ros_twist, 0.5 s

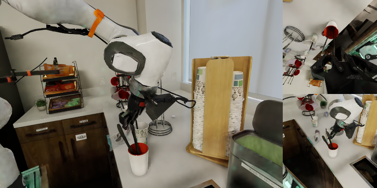R 414 -84 240, -9 49 -87, -95 -31 -8, 37. Camera 161 -549 503, 55 79 -27, 81 -58 -7

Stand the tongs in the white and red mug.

twist: {linear: {x: -0.046, y: -0.113, z: 0.117}, angular: {x: -0.53, y: -0.05, z: -0.09}}
gripper: {position: 0.089}
